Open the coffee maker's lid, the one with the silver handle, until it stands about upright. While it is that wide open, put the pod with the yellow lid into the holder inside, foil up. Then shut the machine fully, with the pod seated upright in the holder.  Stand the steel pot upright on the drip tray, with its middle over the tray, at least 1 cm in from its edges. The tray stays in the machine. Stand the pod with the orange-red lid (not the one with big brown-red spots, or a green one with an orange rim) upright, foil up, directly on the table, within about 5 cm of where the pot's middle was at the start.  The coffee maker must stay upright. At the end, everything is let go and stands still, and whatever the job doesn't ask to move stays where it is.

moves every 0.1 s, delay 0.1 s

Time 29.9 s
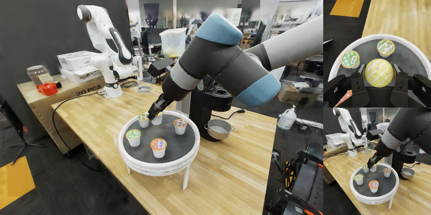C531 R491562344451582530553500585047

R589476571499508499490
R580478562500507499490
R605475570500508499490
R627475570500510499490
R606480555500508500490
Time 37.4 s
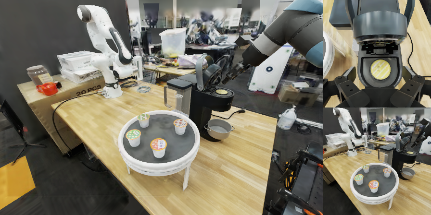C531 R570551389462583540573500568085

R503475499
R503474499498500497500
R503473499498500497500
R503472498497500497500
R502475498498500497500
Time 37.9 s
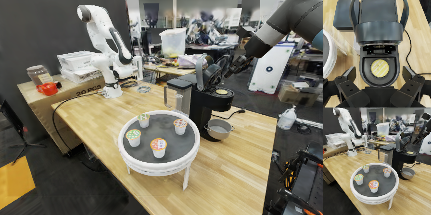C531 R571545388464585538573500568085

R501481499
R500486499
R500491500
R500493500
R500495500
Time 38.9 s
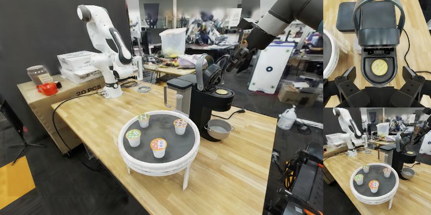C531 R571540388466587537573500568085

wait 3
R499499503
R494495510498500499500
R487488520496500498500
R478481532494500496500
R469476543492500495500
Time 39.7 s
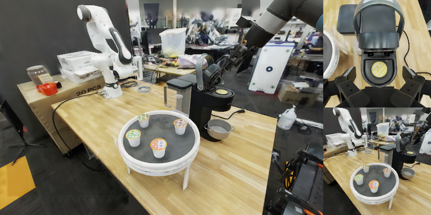C531 R570538390467587536573500568085

R460473551491500493500
R454473555490500492500
R450475556490500491500
R448479554490500491500
R449484549490500491500
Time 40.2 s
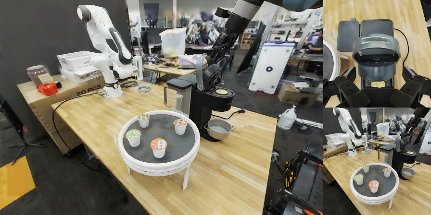C531 R558529404473592528573501568085

R453489542491500491500
R460494534493500492500
R470498524494500494500
R481501515496501496500
R489503509498501497500
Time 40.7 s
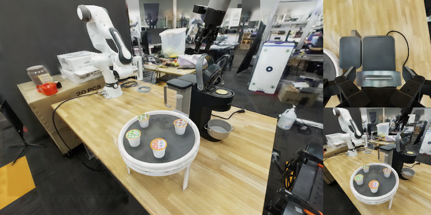C531 R545525416481596520573500569085

R494504505
R497504503
R498504502
R499504501
R500503501
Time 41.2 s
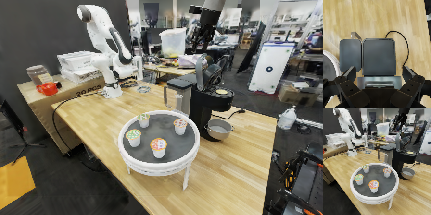C531 R543525418483596520573499568085

R500503501
hold
hold
hold
hold
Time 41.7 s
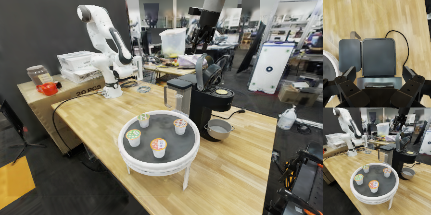C531 R543526418483597519573499568085

hold
R501502500500500501460
R501506499500500501460
R502508498500500501460
R503509497
R506506494500500500461
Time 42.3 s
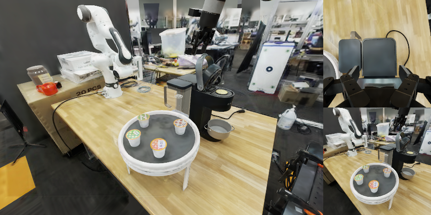C531 R543527418482597519573500568065

R509502492500500500476
R512499489501500501489
R514496488501500501489
R515495486
R515495485
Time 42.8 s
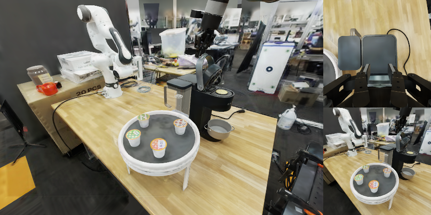C531 R545528415482596519573500568034

R516496484501500501500
R516497484502500501500
R517498483
R518499483502500502500
R518501482
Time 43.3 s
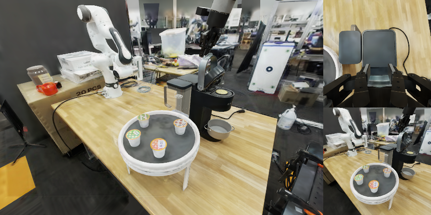C531 R549527411481596521573500568034

R519501482502500502500
R519503481
R519504481502500502500
R519505481
R519506481502500502500
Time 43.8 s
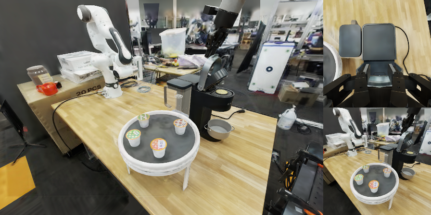C531 R554527406479595523573500568034

R518507481
R518507481
R518508481502500502500
R518508481
R518508482
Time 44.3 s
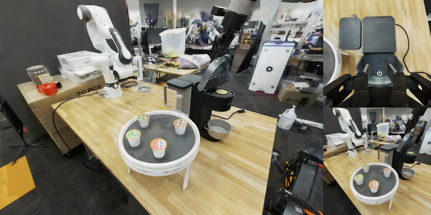C531 R559529401477594525573500568034

R517509483502500502500
R517510483
R517511483502500502500
R516512483502500502500
R516513484502500502500
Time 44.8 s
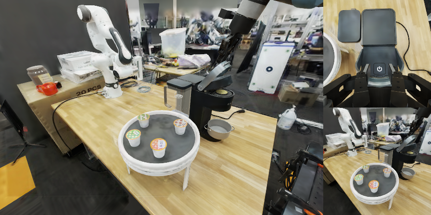C531 R563532396475593526573500568034

R515513484502500502500
R515514485503500502500
R515515485503500502500
R514516486503500502500
R514517487502500502500
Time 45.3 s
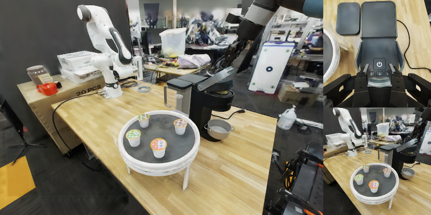C531 R567536392474592529573500568034

R513517487502500502500
R512518488502500502500
R511519488502500502500
R511520489502500502500
R510520490502500502500
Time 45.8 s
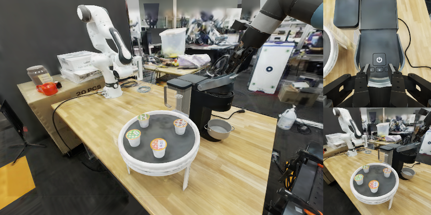C531 R571541388472591530573500568034

R509520491502500502500
R509520491502500502500
R508520493502500502500
R507519493502500502500
R506518494
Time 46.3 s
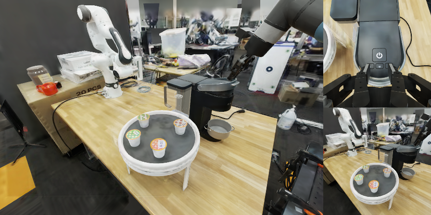C531 R573547386470590532573500568034

R505518495502500502500
R504513496
R503503497500500500539
R503493498499500498539
R502485498497500497539
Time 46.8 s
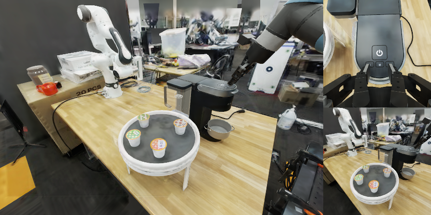C531 R574552384469589533573500568034

R502479499496500496539
R501475499496500496527
R501474499496500495512
R501475499496500496500
R500481499497500497500
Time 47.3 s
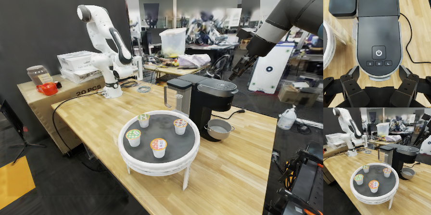C531 R575547384472592529573500568073

R500487499
R500493499
R500496499
R500498499
hold
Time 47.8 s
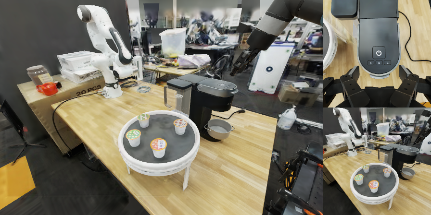C531 R575543384474593527573500568073

hold
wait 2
R494501499500499500500
R478503495499497499500
R454508487498494499500
R425514475497491498500
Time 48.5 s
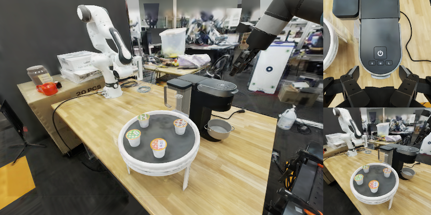C531 R573543383474593527573500569073

R396522459496488497500
R372530440496485496500
R395526448497488497500
R385532431497486497500
R417525446498490498500
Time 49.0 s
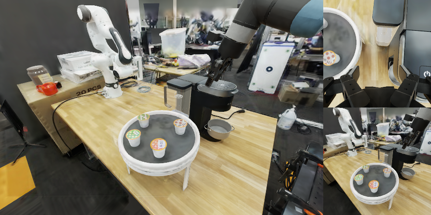C531 R544549371474594520564501577073

R404532427498488497500
R397539407498487496500
R416533421498489497500
R413538406498489496500
R420540401499489496500
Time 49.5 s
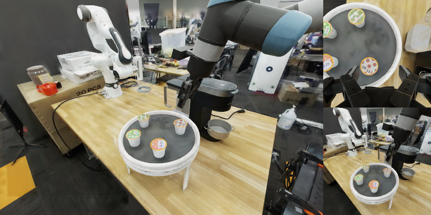C531 R516558349475596515554501584073

R439532421499491497500
R446531424500492498500
R461525440500494498500
R473518458500496499500
R484512474
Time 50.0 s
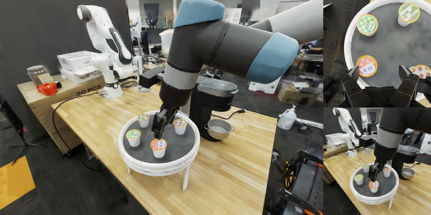C531 R497567325477596512546500589073

R491507486
R495504494
R498503498
R499503499
R499502500
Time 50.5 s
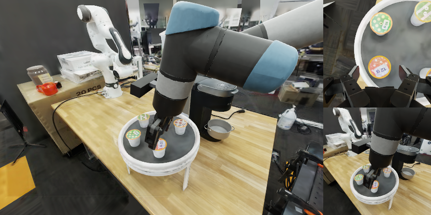C531 R494569320477597512545500589073

hold
hold
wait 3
R500508501
R498524503
R498532503
